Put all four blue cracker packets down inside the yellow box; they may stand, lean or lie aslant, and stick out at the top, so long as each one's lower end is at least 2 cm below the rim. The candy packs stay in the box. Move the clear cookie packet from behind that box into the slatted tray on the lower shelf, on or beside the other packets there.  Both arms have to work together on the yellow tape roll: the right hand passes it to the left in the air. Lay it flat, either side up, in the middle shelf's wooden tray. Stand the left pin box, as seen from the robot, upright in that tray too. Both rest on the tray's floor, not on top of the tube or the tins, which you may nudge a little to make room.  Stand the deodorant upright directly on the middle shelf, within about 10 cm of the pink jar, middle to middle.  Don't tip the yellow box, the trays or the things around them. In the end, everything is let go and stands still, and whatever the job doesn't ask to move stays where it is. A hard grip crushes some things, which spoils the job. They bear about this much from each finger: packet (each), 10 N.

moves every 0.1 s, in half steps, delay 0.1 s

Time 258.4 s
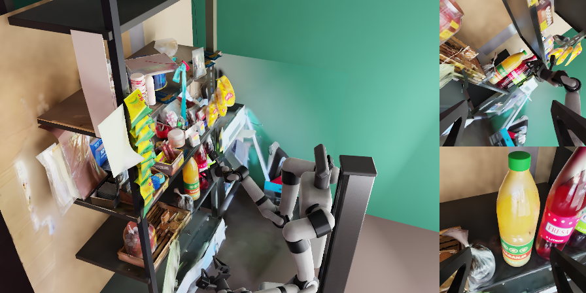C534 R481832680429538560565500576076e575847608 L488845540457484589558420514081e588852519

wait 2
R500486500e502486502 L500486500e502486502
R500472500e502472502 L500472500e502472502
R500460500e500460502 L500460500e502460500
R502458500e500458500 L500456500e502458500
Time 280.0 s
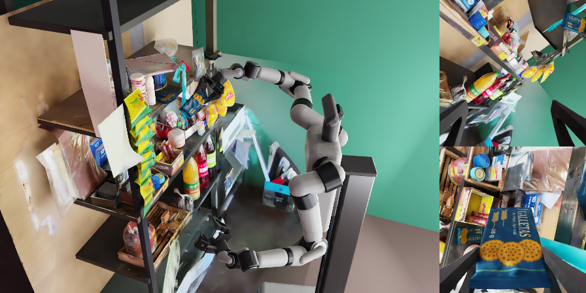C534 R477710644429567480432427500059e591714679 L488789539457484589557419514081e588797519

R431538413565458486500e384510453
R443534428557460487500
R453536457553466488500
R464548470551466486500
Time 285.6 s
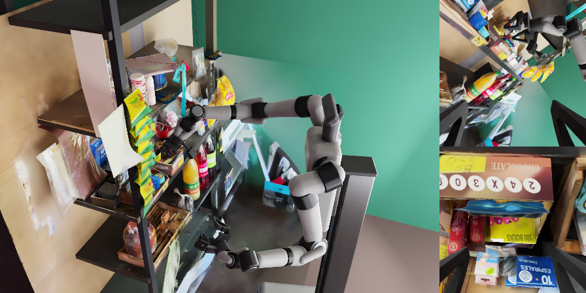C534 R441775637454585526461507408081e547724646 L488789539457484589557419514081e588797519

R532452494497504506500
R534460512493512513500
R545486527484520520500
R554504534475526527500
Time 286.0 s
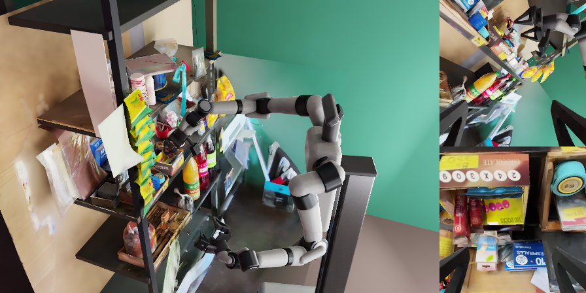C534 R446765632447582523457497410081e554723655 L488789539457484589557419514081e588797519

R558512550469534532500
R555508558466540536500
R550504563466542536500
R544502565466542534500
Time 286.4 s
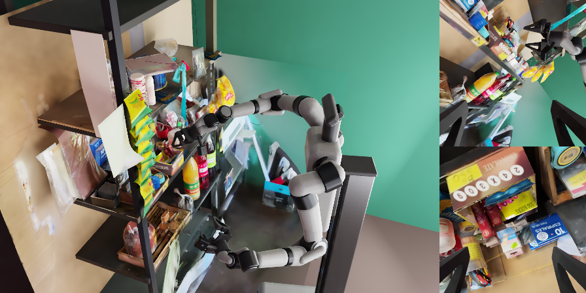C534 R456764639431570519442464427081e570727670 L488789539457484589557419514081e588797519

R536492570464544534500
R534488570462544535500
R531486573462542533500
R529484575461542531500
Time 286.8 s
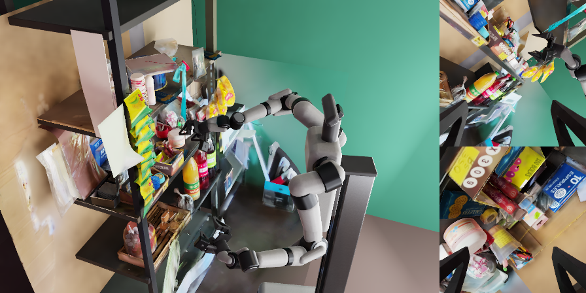C534 R462761652421556524439431461081e582729676 L488789539457484589557419514081e588797519

R529474577460540533500
R529470577460538533500
R530468581460538533500
R532468581458536533500
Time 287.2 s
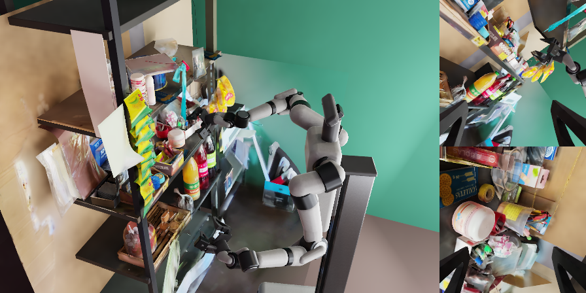C534 R467754667416543533454411501081e589730679 L488789539457484589557419514081e588797519

R534464581456532533500e534492512
R536464582455532531500e536496512
R538456584456532533500
R538454584454530536500
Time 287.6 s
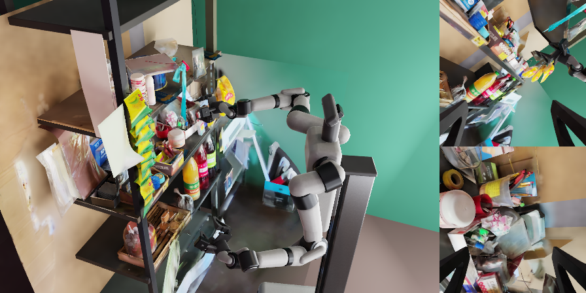C534 R473742684414531540485409540081e595732681 L488789539457484589557419514081e588797519

R542466586452526534500
R544462587448526536500
R544442583450524538500
R544428581452522540500
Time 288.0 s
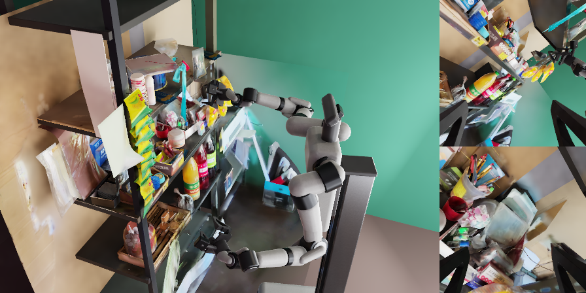C534 R482732701415524547517428567081e599747679 L488789539457484589557419514081e588797519

R545410579457520543500
R547410575459520543500
R549412573460520541500
R551406571461518543500
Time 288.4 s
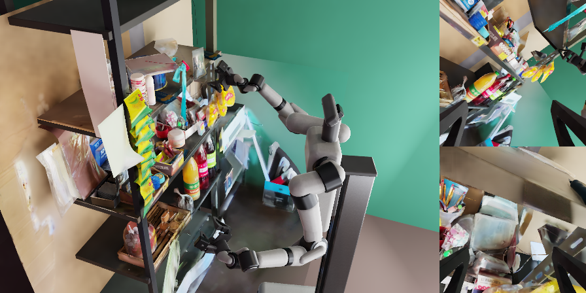C534 R492716717417515554545460580081e593756674 L488789539457484589557419514081e588797519

R547410561464516540500
R542420553468514534500e427484476
R530440537479508525500e439484481
R521454524486504520500
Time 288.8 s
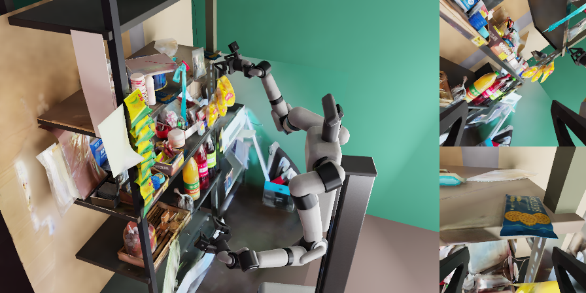C534 R501700730421509561561492579081e581756670 L488789539457484589557419514081e588797519

R507478509493502509500
R503494508
R502498504
R502500504
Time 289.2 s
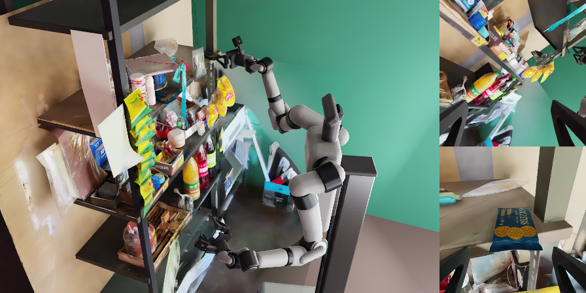C534 R503696732422507562562500579081e577754669 L488789539457484589557419514081e588797519

hold
R502498502
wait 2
R492506515495498495500
R483516526491496489500
R476510523493496491500
R476496515
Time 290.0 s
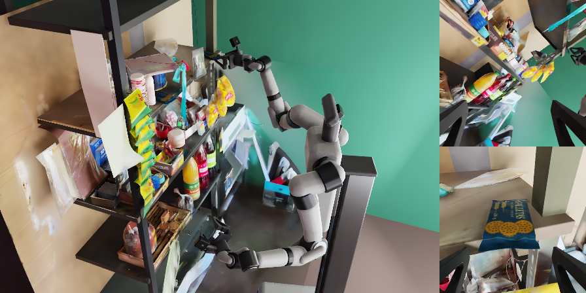C534 R501700736422514561562501579081e576751670 L488789539457484589557419514081e588797519

R476494515
R474496515
R476496515
R475494513
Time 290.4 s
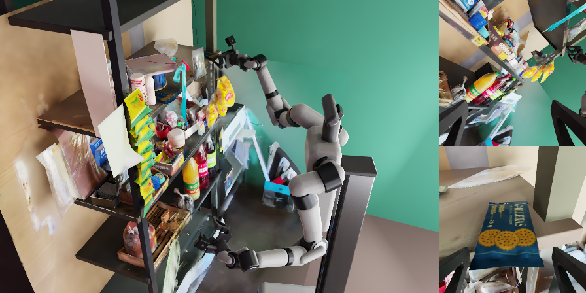C534 R497701739422515561562501579081e576748670 L488789539457484589557419514081e588797519

R487492508502498502495e489492495
R492496499500498500495e489498495
R495496495500496502495
R497494494500496502495
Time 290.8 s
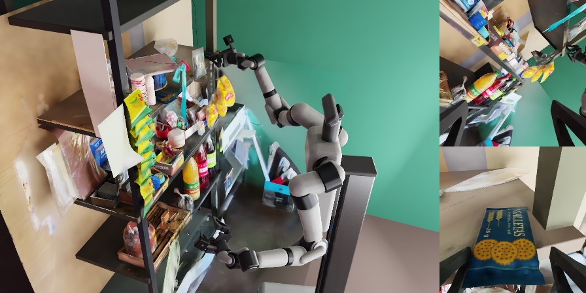C534 R494700742422515561562500578076e574747670 L488789539457484589557419514081e588797519

R497496494500498500495
R498494496500498502495
R498496498500498500495
R498498496500498500495
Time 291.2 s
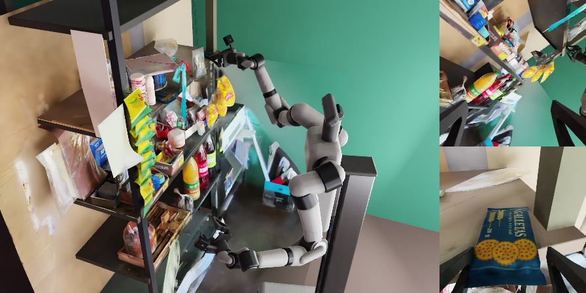C534 R494700741422515561562500579069e574747670 L488789539457484589557419514081e588797519

R500498498500500500495
R500500500500500500495
R500498500500500500495
R500498500500500500495
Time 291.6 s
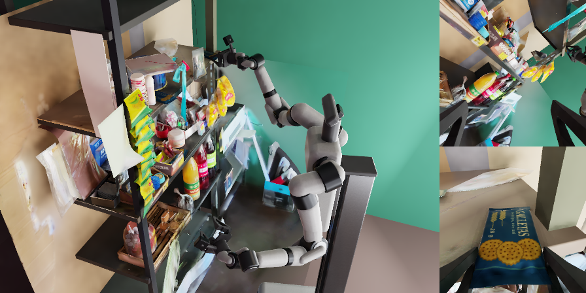C534 R494700741422515560561500579061e574747670 L488789539457484589557419514081e588797519

R500498500500500500495
R500498500500500500495
R500500500500500500495
R500500500500500500508
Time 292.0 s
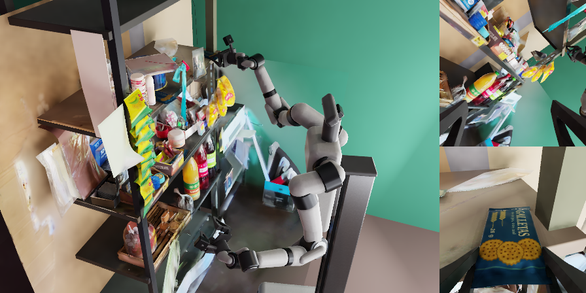C534 R494700741422515560561500579059e574747670 L488789539457484589557419514081e588797519

hold
hold
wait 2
R506484497500498500500
R513468494500496502500
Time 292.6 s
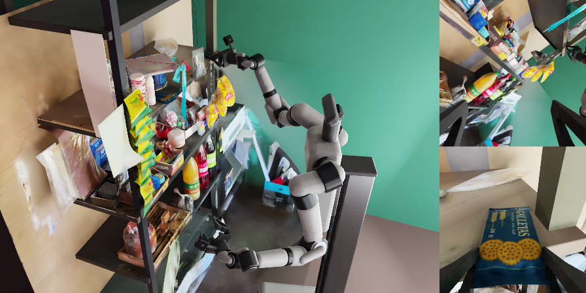C534 R494700741422515560561500579059e574747670 L488789539457484589557419514081e588797519

R541466487503478506500
R565468484507464511500
R575484485509458509500
R564502479507454507500
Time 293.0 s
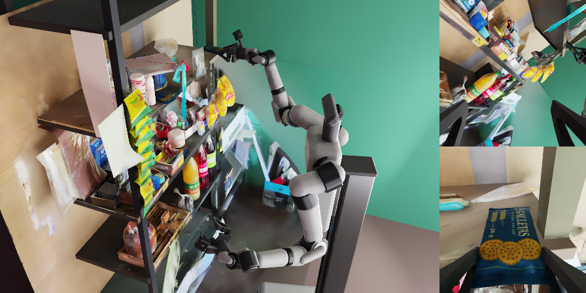C534 R503692737410507544544502590059e582747673 L489789539456484589557419514081e589797519

R551506470515464504500
R540506463521476504500
R521514435531476505500
R515514422539476510500
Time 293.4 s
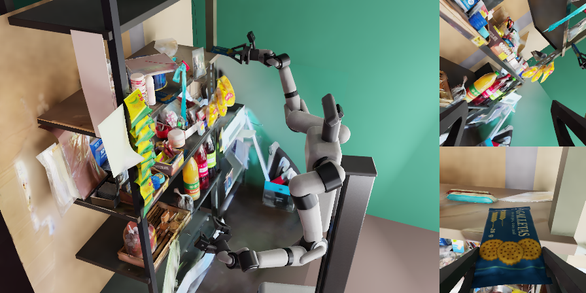C534 R514691731402498522522492597059e595754674 L489789539457484589557419514081e588797519

R503526403545470509500
R498534396549468508500
R489530389554470510500
R481528391555472510500
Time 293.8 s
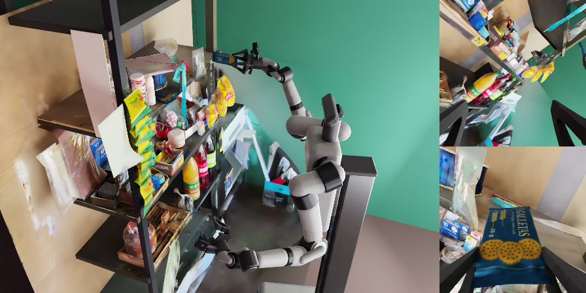C534 R514694709401486497503459591059e603766668 L489789539457484589557419514081e588797519

R465532391553472506500
R457534394551472504500
R450532397551476502500
R444530402550478500500
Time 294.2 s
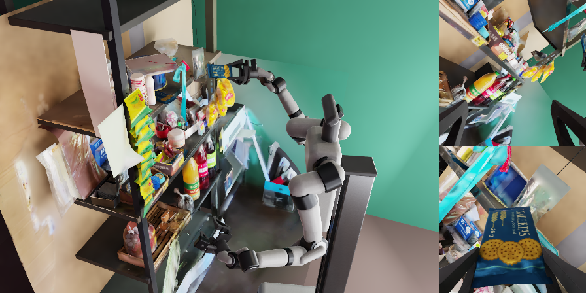C534 R507700687405486472490427568059e606771666 L489789539457484589557419514081e588797519

R436528401552480498500
R433530405554482498500
R431528409554482496500
R428524416556484494500
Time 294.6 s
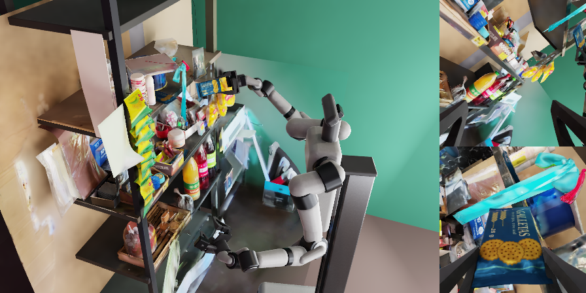C534 R494708667411503455479409535059e604764671 L488789539457484589557419514081e588797519

R424528422558486493500
R425530424559488491500e458392539
R429532430563490487500
R432526435567490486500
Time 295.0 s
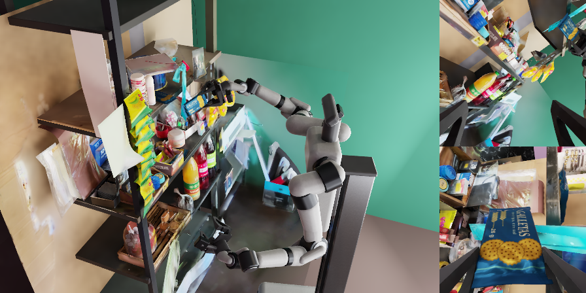C534 R478718650417530452469405494059e597746678 L488789539457484589557419514081e588797519

R439522447567490488500
R446514454567490488500
R455504457565490488500
R458508451561490487500
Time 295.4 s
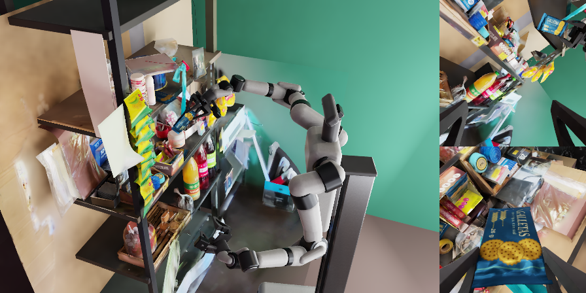C534 R466729641427561469458425449059e585725678 L488789539457484589557419514081e588797519

R467522458560490483500
R474526463560490483500
R480524470562490483500
R487528471562490481500
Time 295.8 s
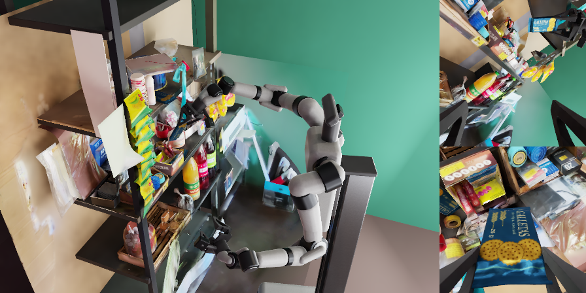C534 R461737634439579497454461420059e569723671 L488789539457484589557419514081e588797519

R493526477554490484500
R498522480549490484500e467454462
R499514490535492490500e481450472
R498498498526496495500
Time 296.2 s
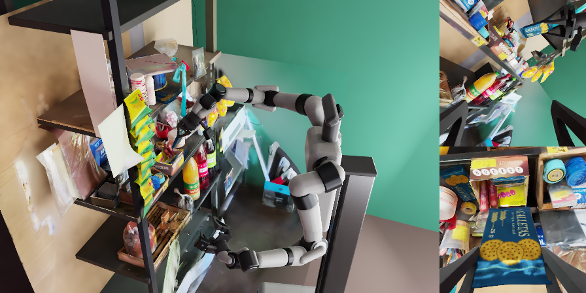C534 R460745630449583523457499410059e560718663 L488789539457484589557419514081e588797519

R496490500512498499500
Re497486494
Re502488498
R498496498
